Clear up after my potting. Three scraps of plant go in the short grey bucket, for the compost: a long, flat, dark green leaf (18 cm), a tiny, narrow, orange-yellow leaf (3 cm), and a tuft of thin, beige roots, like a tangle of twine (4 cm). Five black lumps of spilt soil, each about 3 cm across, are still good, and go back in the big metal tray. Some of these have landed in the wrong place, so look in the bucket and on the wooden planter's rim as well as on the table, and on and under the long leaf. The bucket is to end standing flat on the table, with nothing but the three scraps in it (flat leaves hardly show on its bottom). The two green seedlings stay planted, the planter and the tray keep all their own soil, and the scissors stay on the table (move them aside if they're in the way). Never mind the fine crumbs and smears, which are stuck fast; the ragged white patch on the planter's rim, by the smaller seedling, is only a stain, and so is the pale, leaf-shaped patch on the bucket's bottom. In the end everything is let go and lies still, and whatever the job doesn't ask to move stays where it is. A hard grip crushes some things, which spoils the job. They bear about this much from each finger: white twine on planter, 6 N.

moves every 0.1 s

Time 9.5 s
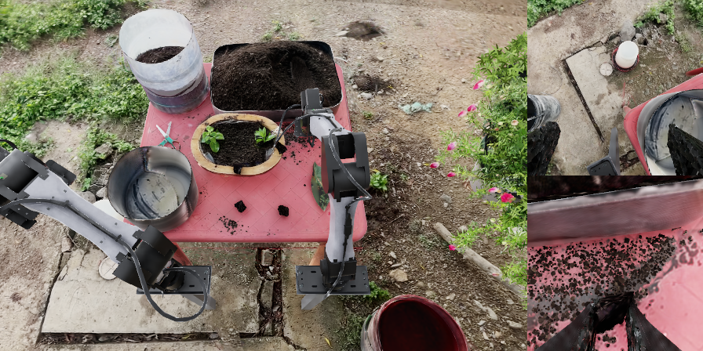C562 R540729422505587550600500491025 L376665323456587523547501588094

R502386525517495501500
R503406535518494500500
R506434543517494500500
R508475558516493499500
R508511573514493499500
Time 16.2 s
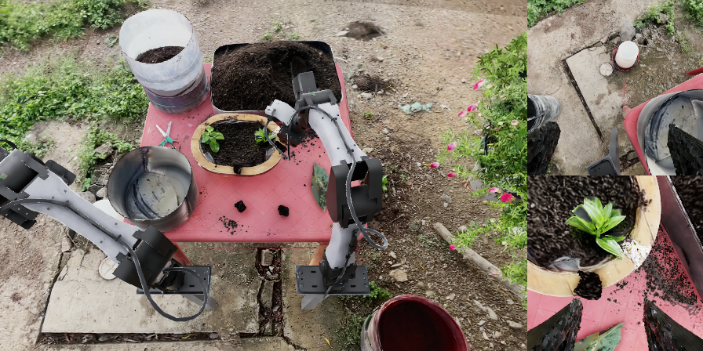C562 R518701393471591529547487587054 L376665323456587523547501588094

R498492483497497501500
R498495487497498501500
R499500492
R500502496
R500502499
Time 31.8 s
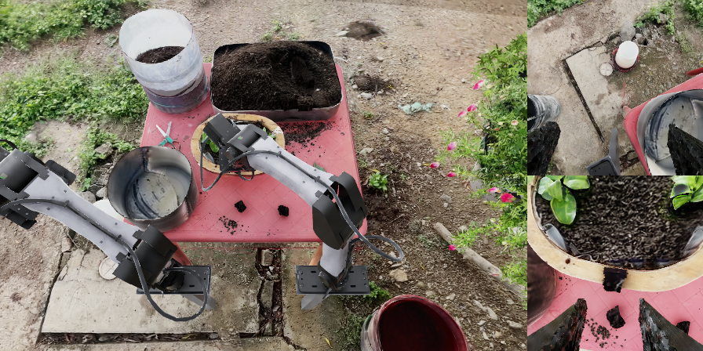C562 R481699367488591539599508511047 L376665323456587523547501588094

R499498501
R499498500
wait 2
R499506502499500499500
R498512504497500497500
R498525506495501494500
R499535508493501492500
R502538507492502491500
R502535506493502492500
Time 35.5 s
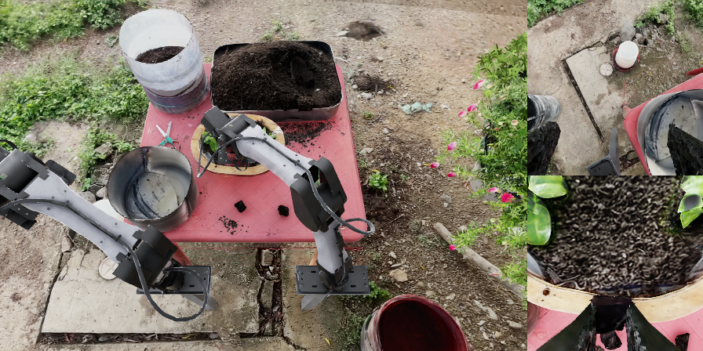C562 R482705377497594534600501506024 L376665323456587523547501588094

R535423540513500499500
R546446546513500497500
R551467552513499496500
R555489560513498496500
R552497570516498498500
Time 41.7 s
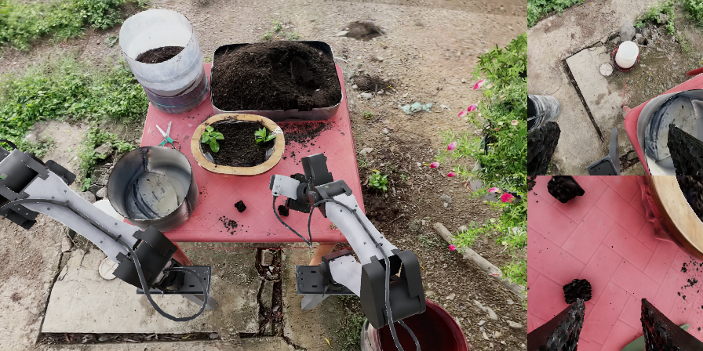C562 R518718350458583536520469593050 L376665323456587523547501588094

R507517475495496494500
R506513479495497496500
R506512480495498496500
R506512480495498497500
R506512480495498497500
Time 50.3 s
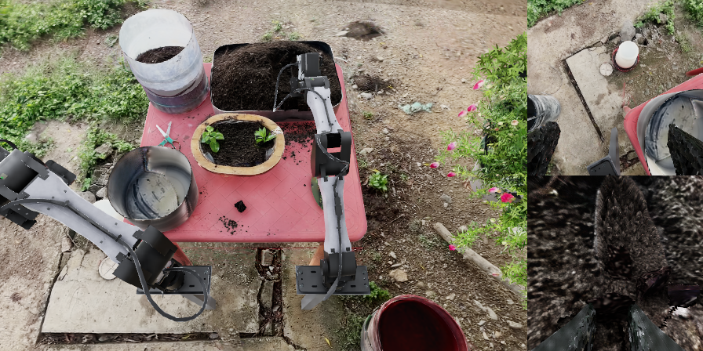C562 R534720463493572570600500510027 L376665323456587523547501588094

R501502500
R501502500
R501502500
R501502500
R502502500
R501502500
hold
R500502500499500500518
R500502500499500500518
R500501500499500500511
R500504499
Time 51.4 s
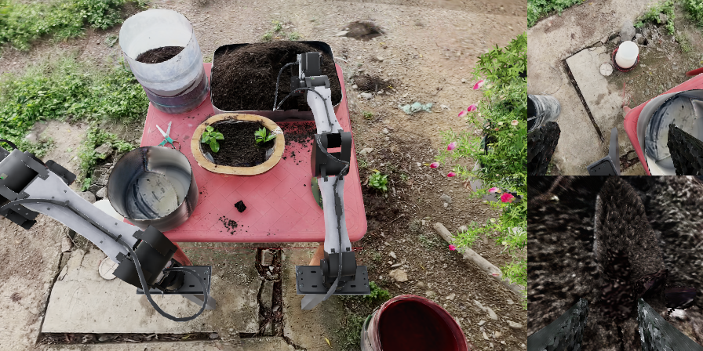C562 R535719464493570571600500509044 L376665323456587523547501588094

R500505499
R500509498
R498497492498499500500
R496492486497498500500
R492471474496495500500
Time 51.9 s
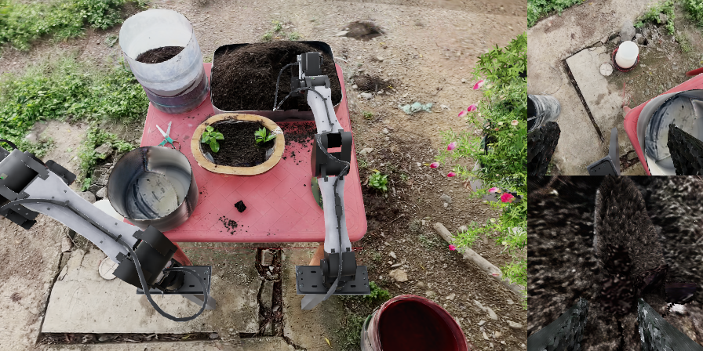C562 R535720462494573568600500509044 L376665323456587523547501588094

R487435468500493501500
R479419455502490502500
R473416446503488502500
R467442432502486501500
R463468425501486501500
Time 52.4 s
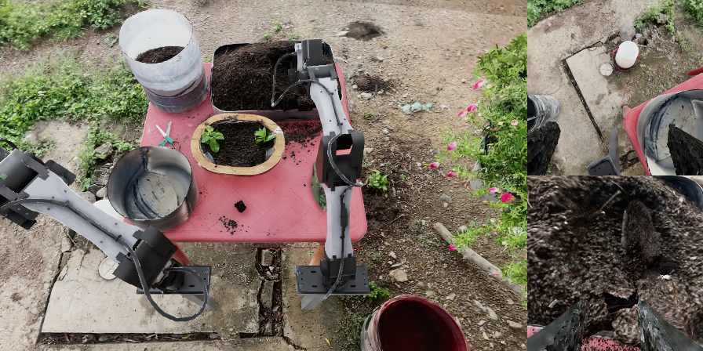C562 R528695443486573567598502518044 L376665323456587523547501588094

R461495418500486501500
R460502422503487502500
R460499424506487503506
R460493425508488504506
R461489426509489505505
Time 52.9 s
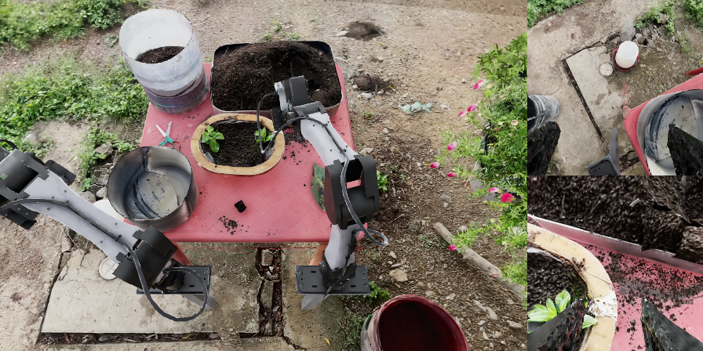C562 R513700407476577559594504534050 L376665323456587523547501588094

R462490425509490506500
R464495424507492506500
R467500423506493505500
R469503424505495504500
R472505425505496503500
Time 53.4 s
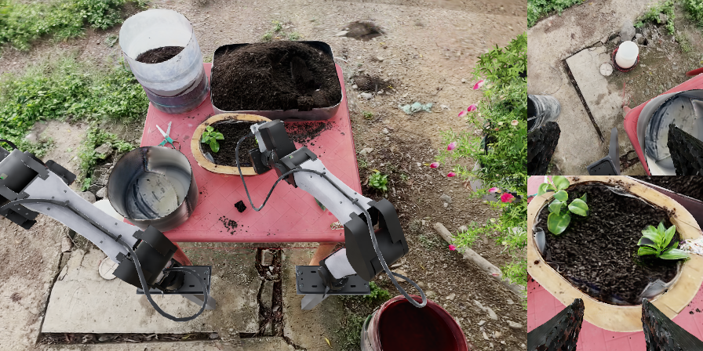C562 R495701373462573556586506551051 L376665323456587523547501588094

R477510433504498503505
R481517440504499503505
R488529456503501503500
R491538466503501503500
R495538480504502504500
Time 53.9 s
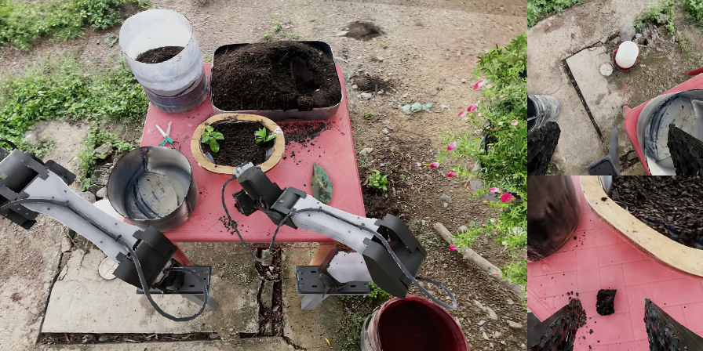C562 R486713348456574551580507560056 L376665323456587523547501588094

R494534486505502505500
R494521495505503506500
R494514500505503505500
R497506504504503504500
R500504504504503503500
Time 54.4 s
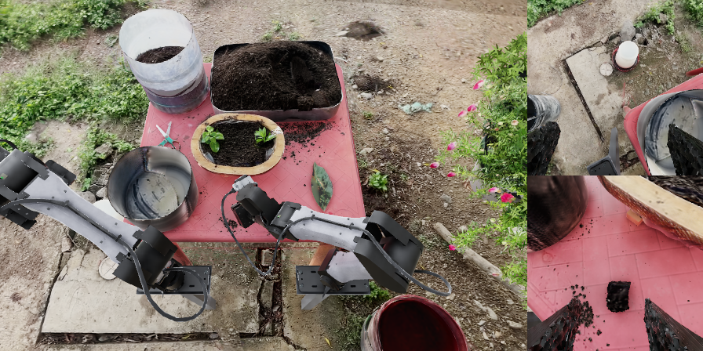C562 R483719344453571552579509561056 L376665323456587523547501588094

R502504503503503501500
R504506502502503500500
R504506502502503499500
R504507501502503499500
R504506501
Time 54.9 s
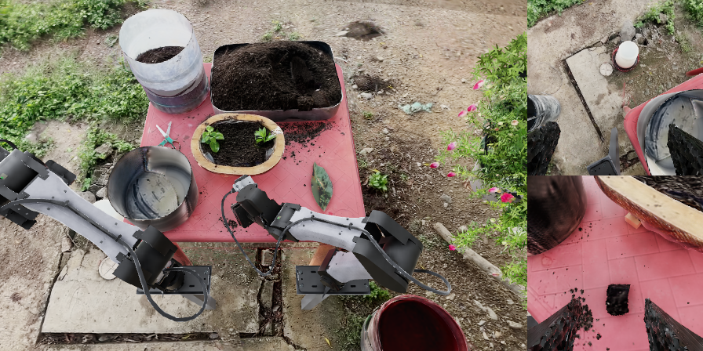C562 R483720345453570554580508560056 L376665323456587523547501588094

R503505501
R502501502
hold
hold
hold
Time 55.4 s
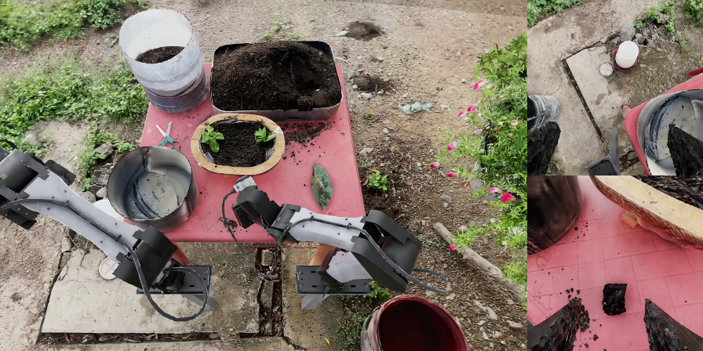C562 R484721345454569555581507558056 L376665323456587523547501588094

hold
R499508500498500498500
R498514501497500495500
R496526503494500491500
R493530506493500489500
R489526508494501490500
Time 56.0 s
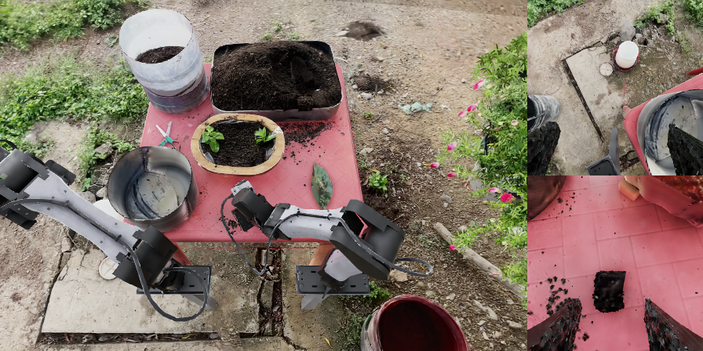C562 R484732345463578550581502558056 L376665323456587523547501588094

R487520508495500492500
R490513506497500496500
R494508505498501498500
R495502504
R493498504
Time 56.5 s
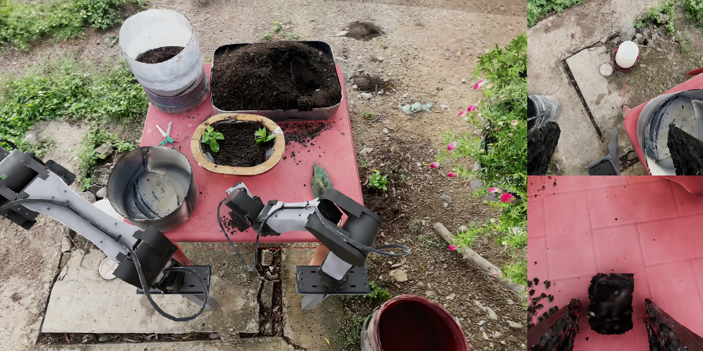C562 R483738346468583547582499558056 L376665323456587523547501588094

R493496505500500501495
R494496504500500501495
R494495504500500501494
R494494504500500501494
R494494504500500501494
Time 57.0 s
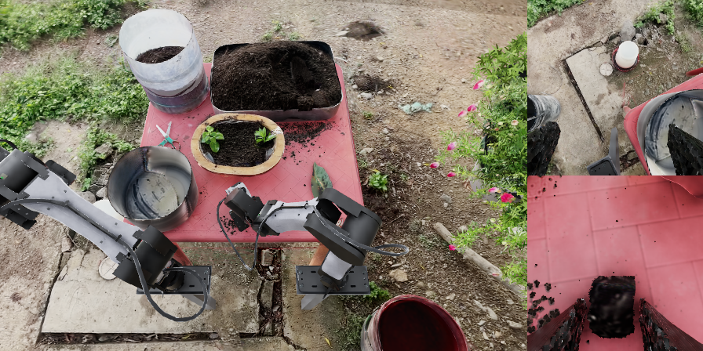C562 R482738346468582547582499558046 L376665323456587523547501588094

R495495503500500501494
R498499501499500500494
R501502499499500499494
R502503499499500499494
R502502499499500499494
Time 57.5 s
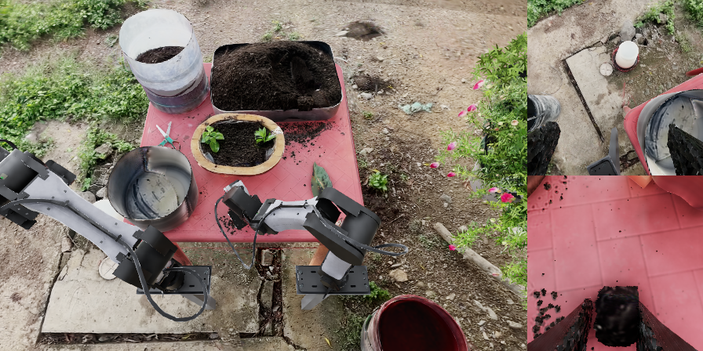C562 R481737347467582547582500558036 L376665323456587523547501588094

R502501499499500499494
R502501499499500499494
R501501499499500499494
R501501499499500500494
R500501499500500500494
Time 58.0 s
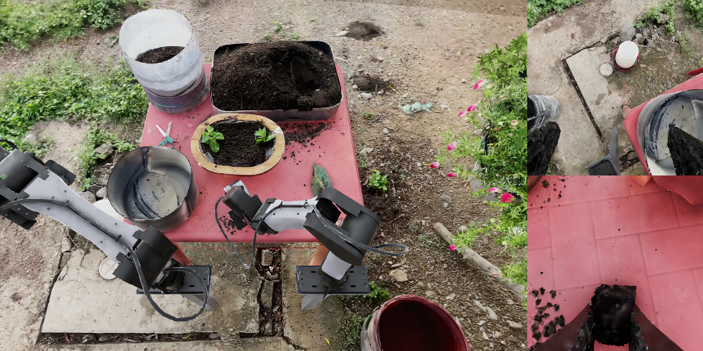C562 R481737347468582547582499557025 L376665323456587523547501588094

R500501499500500500494
R500501499500500500494
R500501499500500500495
R500501499500499500495
R500501499500499500507
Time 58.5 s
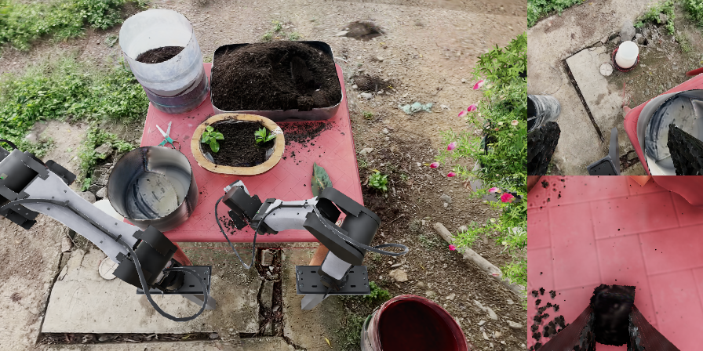C562 R481737347468582547582499557023 L376665323456587523547501588094

hold
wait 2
R500487501
R499473502
R497446507
R494421513
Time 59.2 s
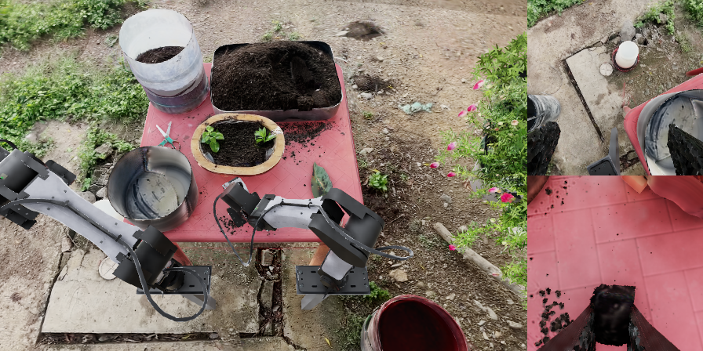C562 R480730348469583546582499557023 L376665323456587523547501588094

R495403515
R501402510
R514419512498499496500
R522434516497500494500
R535461535497503493500
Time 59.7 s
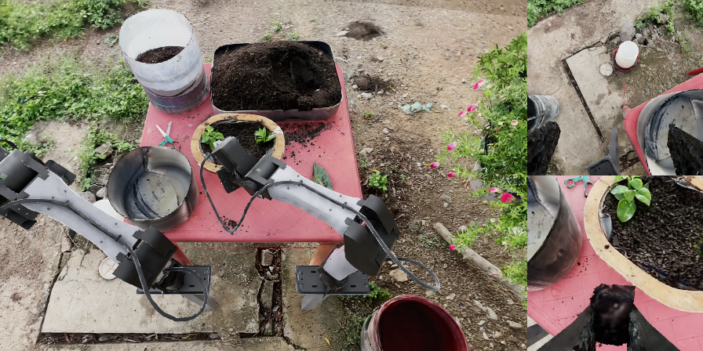C562 R478694360465579551585503553023 L376665323456587523547501588094

R540479550498504494500
R544500565499505495500
R542510572500505496500
R537507575502504498500
R532499580505504501500
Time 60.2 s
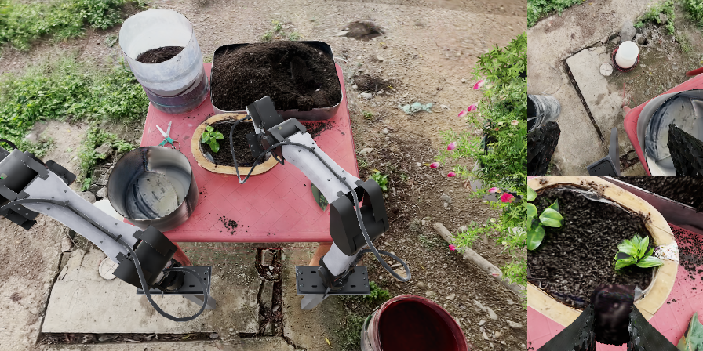C562 R500696387480583552593499538023 L376665323456587523547501588094

R528492585509503503500
R529490587510504504500
R531492586510504504500
R532492586510505503500
R534493584510505503500
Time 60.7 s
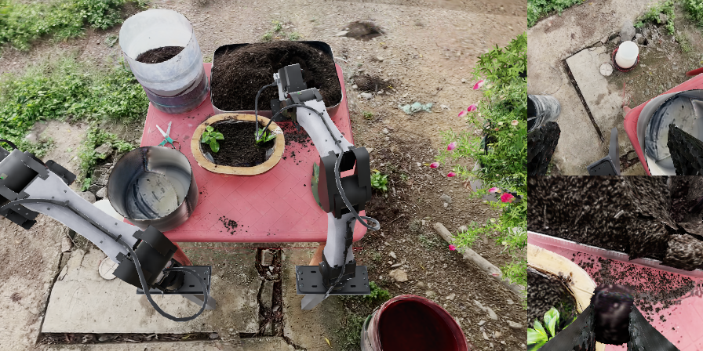C562 R517699420486580558597499524023 L376665323456587523547501588094

R535494584510506502500
R536496581509506502500
R537499577507507502500
R535509565504506501500
R533519553502506501500
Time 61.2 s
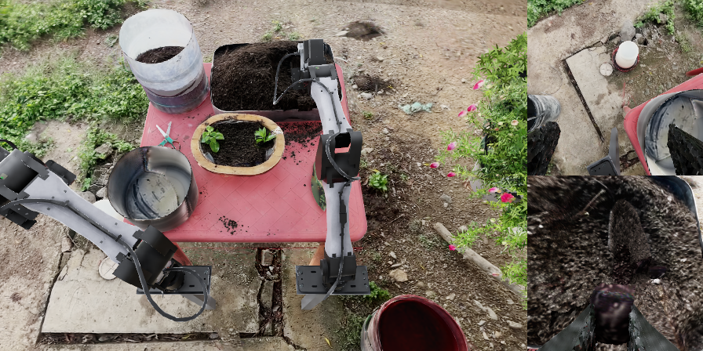C562 R535699454493571570599499510023 L376665323456587523547501588094

R526536534499505500500
R521547522498504500500
R516551511497503500500
R514545512500503500500
R512531511503503501500
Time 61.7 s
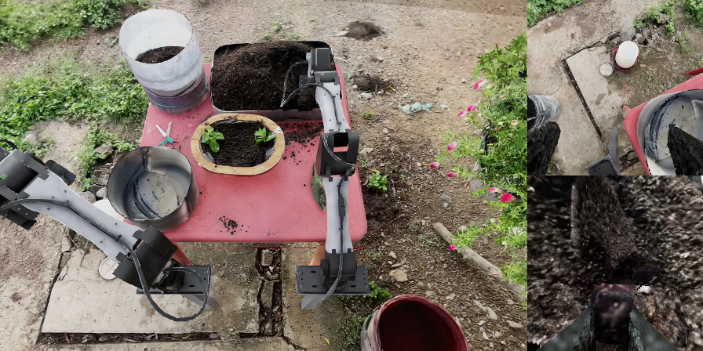C562 R543718459497576565600499505023 L376665323456587523547501588094

R511517510506503501500
R508504509507502501500
R504490509508502501500
R503489502504501501500
R503488499
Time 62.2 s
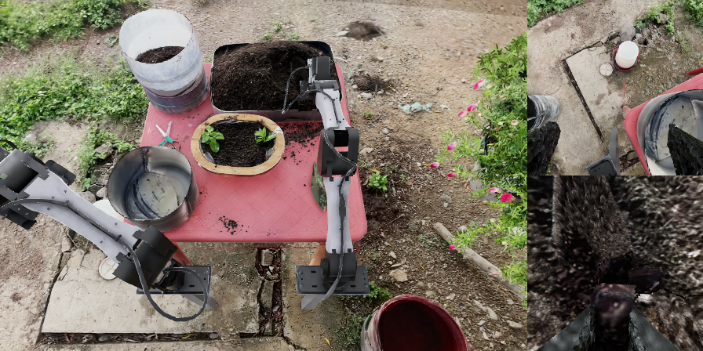C562 R544723462498572569600499504023 L376665323456587523547501588094

R503488498
R503488498
R503489498
R503489499
R502490499
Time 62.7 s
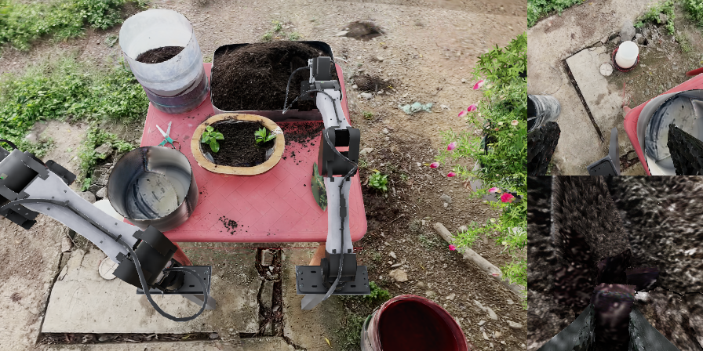C562 R545723461498572569600499504023 L376665323456587523547501588094

R501490500
R499491501
R498491501
R498493502
R498495501
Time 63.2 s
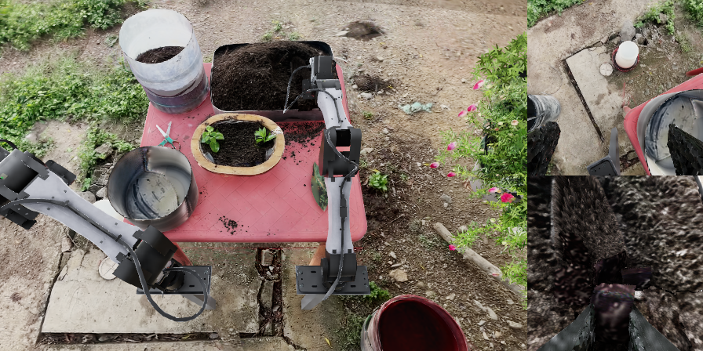C562 R546721461498572569600500503023 L376665323456587523547501588094

R498498501
R498498501
R498498501
R498498501
R498499501
R498499501
R499499501
R499498501
R500499501
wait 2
R500499501500500500518
R500499501500500500518
R500499501500500500511
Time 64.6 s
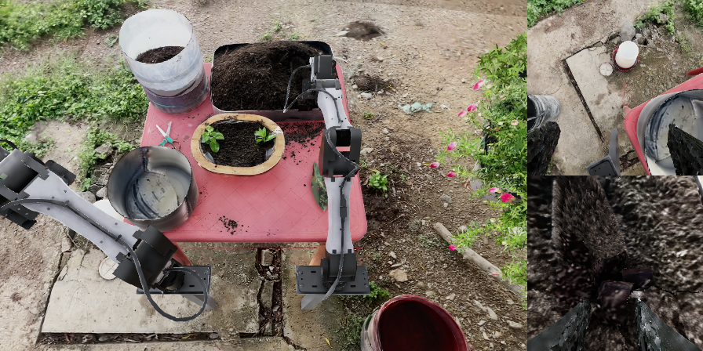C562 R546721461498572569600500503040 L376665323456587523547501588094

hold
hold
hold
R500489495498500500500
R501479488496500499500
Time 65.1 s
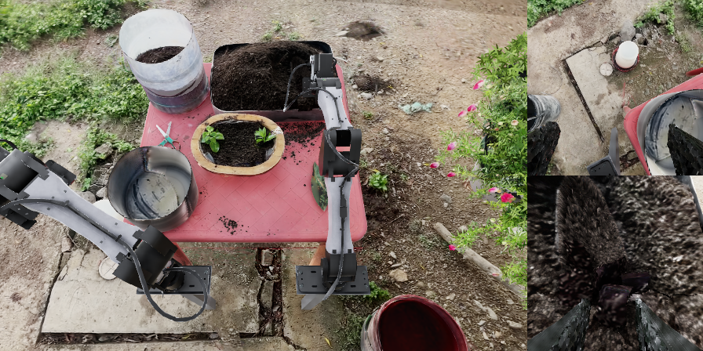C562 R546718461498571570600500503040 L376665323456587523547501588094

R502469472494500499500
R504461457492500499500
R506473435490500499510
R507491421489500499510
R507519410488500499513
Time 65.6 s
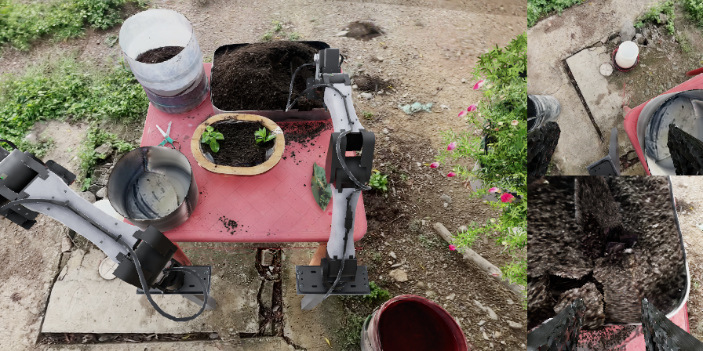C562 R546705439498578563600500503052 L376665323456587523547501588094

R507531413490500499507
R507535416492499499511
R507530418493499499508
R507525418495499499512
R508523417495499499508
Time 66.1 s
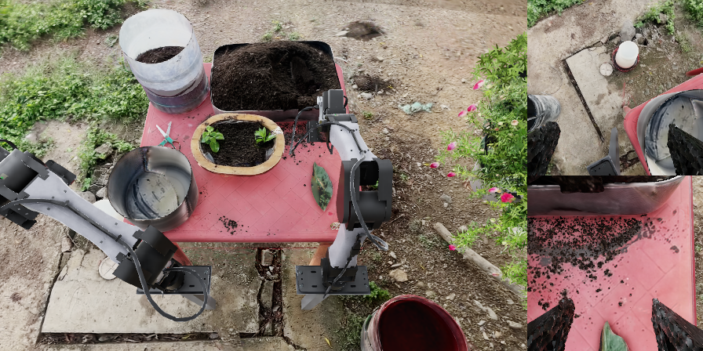C562 R548714401498586551600500503069 L376665323456587523547501588094

R508527418494499499511
R508532420492499499507
R507537434492499498507
R507541445492499498500
R505536465493499498500
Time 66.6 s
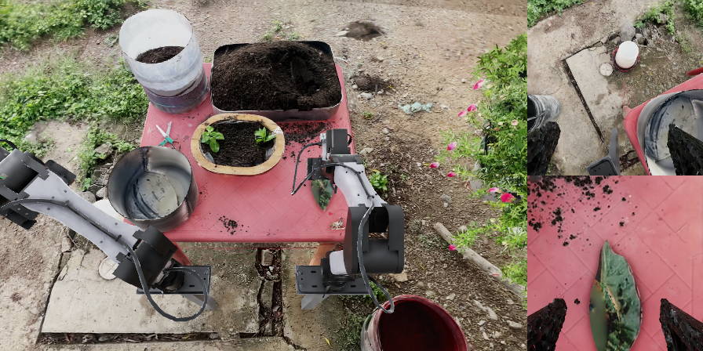C562 R549723373498589545600500503081 L376665323456587523547501588094

R504530478495499498500
R503519490497499499500
R503515494
R503513494
R503513493497499498500
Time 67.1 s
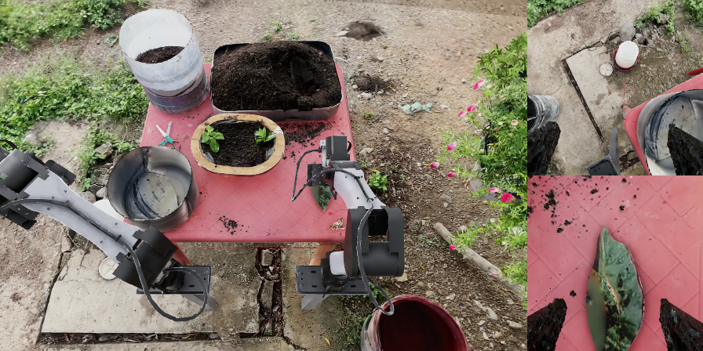C562 R549726371498590544600501503081 L376665323456587523547501588094

R502514492497498498500
R502514492497498498500
R502512492497499499500
R502508495
R502505498
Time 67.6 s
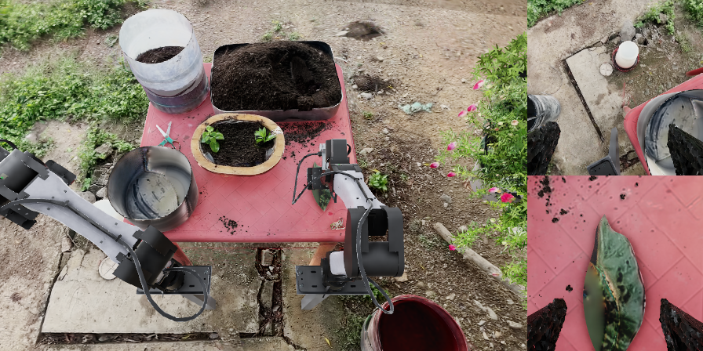C562 R549728369499590543600500504081 L376665323456587523547501588094

R501503499
R500503499
R500503499
R500503499
R500503499
R500503499
R500502499
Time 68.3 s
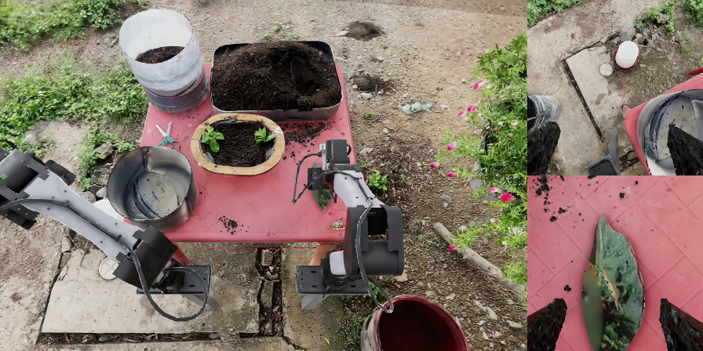C562 R549729369499591542600500504081 L376665323456587523547501588094

hold
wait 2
R500503500498500500500
R500506500497500499500
R500506500
R500505501498499499500
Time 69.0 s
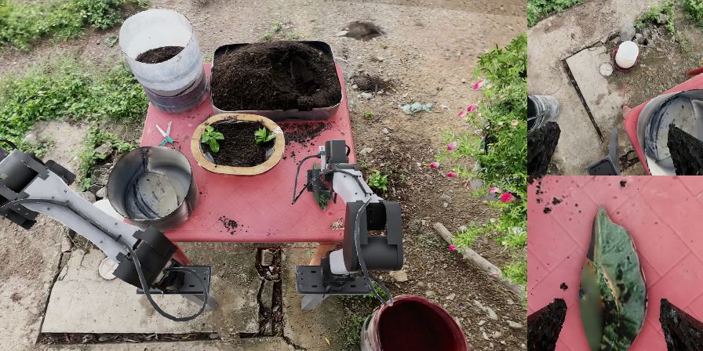C562 R549731368499592539600500504081 L376665323456587523547501588094

R500504502498499499500
R500503502
R500504503498499499500
R500503504498499499500
R500502504
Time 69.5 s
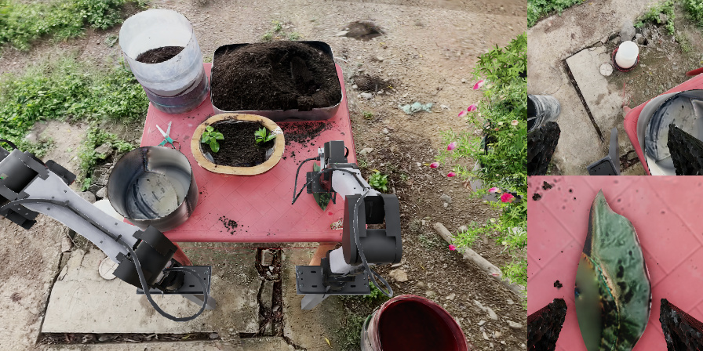C562 R550735367499594534600500504081 L376665323456587523547501588094

R500501505499499499500
R500500506499499499500
R499500507
R499500508499499500500
R499499509500500500500
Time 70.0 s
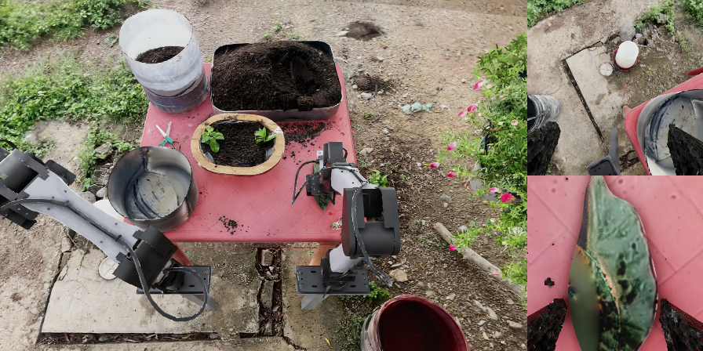C562 R550738366499596530600500505081 L376665323456587523547501588094

R499499510500499500500
R499500509500500500500
R500500500
R500500500
hold
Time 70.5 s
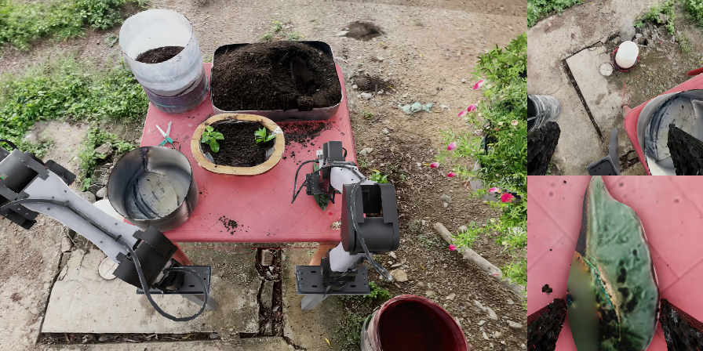C562 R549739367499596530600500505081 L376665323456587523547501588094

hold
R500500498499500500495
R500500498499500500495
R500500498499500500492
R500500498499500500492
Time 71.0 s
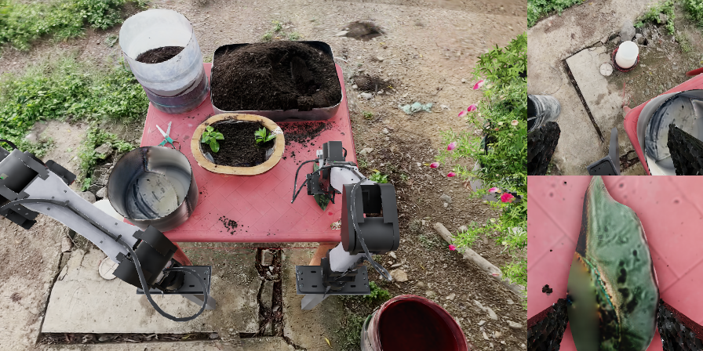C562 R549739367499595530600500505073 L376665323456587523547501588094

R500500498499500500492
R500500498499500500492
R500500498499500500492
R500500498499500500492
R500500498499500500495
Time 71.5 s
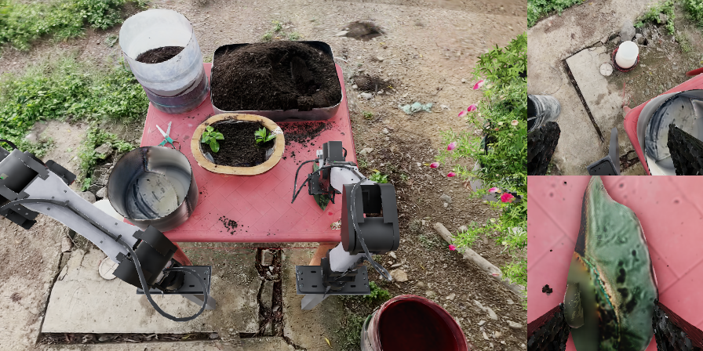C562 R549739367499595530600500505066 L376665323456587523547501588094

R500500498499500500495
R500500498499500500506
hold
hold
hold
R494488499500498500500
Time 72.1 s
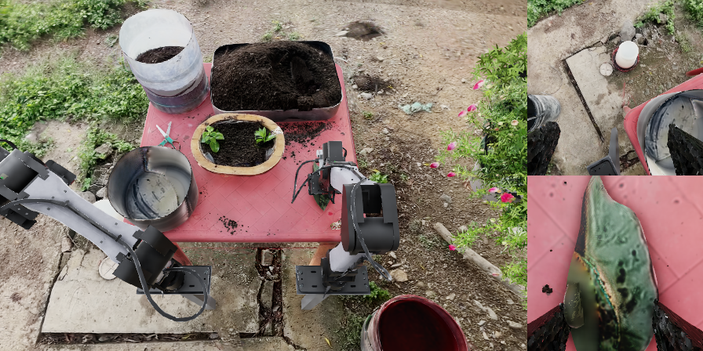C562 R549739367499596530600500505066 L376665323456587523547501588094

R487475498500497500500
R475452497501494500500
R465430501503492500500
R459414503505491501500
R459412497503492501500
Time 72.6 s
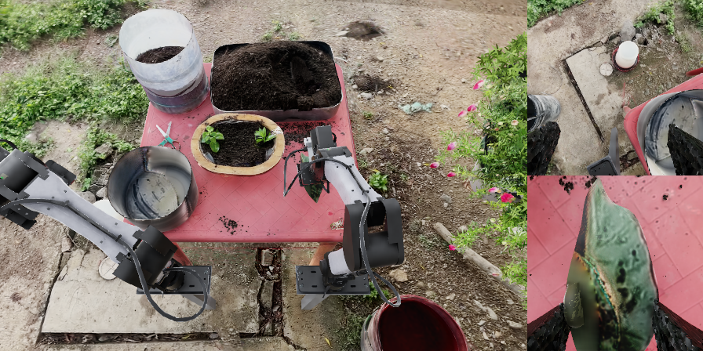C562 R537719368493595531598501518066 L376665323456587523547501588094

R461416489499493500500
R462418485497493499500
R461422484498494498500
R460429484498494498500
R451452484497493498500
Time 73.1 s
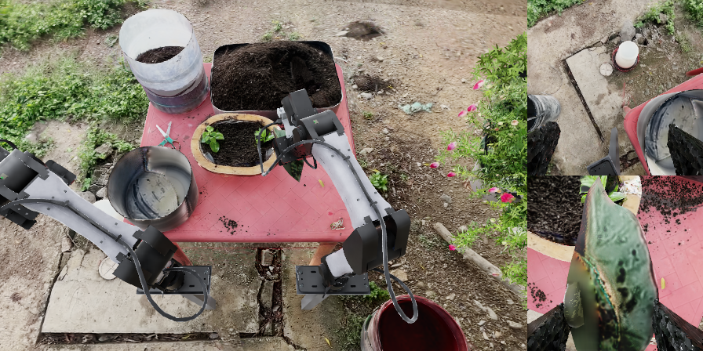C562 R517684367484593534594503534066 L376665323456587523547501588094

R443468485498492499500
R431486486501491501500
R422495489505490504500
R416498493508490506500
R409495501511491509500
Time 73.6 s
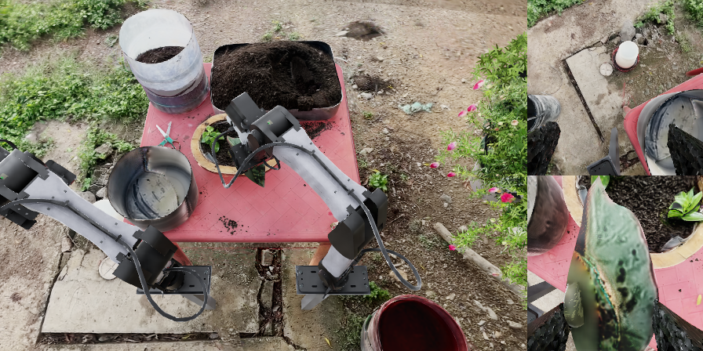C562 R488681358477593527584505554066 L376665323456587523547501588094

R402490507514491513500
R398488509515491515500
R397488508515490516500
R395487508515489516500
R395487506515489516500
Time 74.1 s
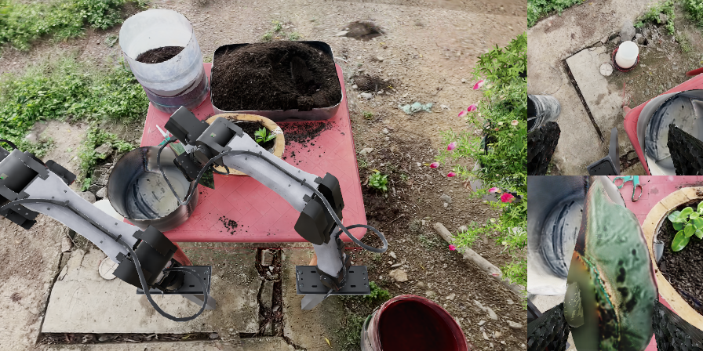C562 R451683357462587530571507571066 L376665323456587523547501588094

R395487505514488516500
R405494503513489514500
R414501503512489511500
R439518503508492506500
R457531503505495501500
